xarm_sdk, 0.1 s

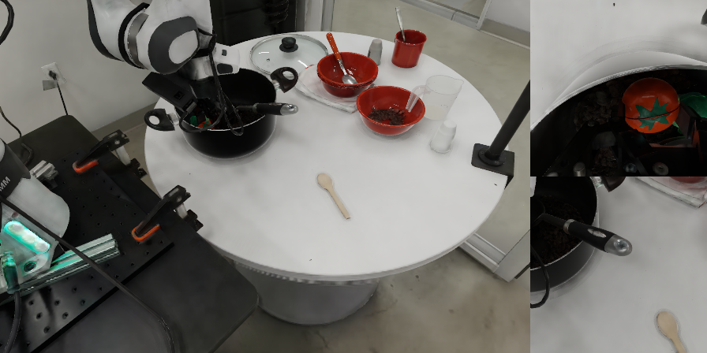R 420 94 47, 0 1 -100, -2 100 1, 55. Camera 61 -480 617, 45 49 -75, 70 -71 -4
arm.set_servo_cartesian([419.9, 93.5, 47.2, 179.3, 0.0, -178.7])
arm.set_gripper_position(536)

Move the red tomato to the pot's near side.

arm.set_servo_cartesian([423.3, 92.9, 40.1, 180.3, 0.0, -180.2])
arm.set_gripper_position(658)
